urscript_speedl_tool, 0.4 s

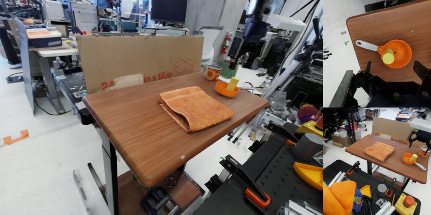R 310 154 565, 0 100 -1, -88 0 -47, 89. Camera 255, 7 53 84, 99 -13 0

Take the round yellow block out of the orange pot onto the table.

speedl(in_tool([0.000, -0.001, 0.002, 0.00, 0.00, 0.00]), a=5)
rq_move(0)
